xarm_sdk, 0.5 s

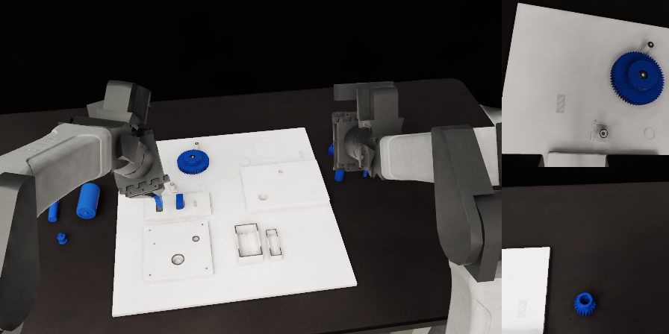R 506 -276 52, 82 -4 -57, -5 -100 -1, 28. L 469 76 59, 57 -15 -81, 3 -98 20, 7. Camera -121 10 706, 69 -12 -71, -16 -99 0
right.set_servo_cartesian([506.2, -275.6, 52.1, -179.3, -55.0, -3.5])
right.set_gripper_position(325)
left.set_servo_cartesian([469.4, 75.8, 59.3, 166.1, -33.9, 9.5])
left.set_gripper_position(77)

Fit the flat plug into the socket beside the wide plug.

right.set_servo_cartesian([506.3, -275.7, 52.1, -179.3, -55.0, -3.5])
right.set_gripper_position(328)
left.set_servo_cartesian([476.0, 80.4, 40.4, 166.7, -33.4, 8.7])
left.set_gripper_position(0)
